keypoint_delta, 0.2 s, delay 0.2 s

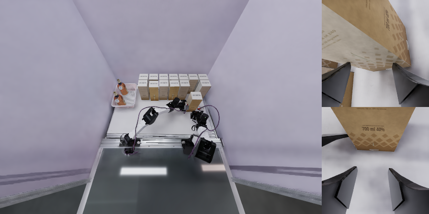R 368 870 451, -4 41 91, 100 5 2, 56. L 303 874 564, 96 24 16, -1 59 -81, 75. Camera 956, 1 85 53, 100 -1 0

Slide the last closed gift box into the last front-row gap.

R524529519503497504512491502 L539499485504493487506486494
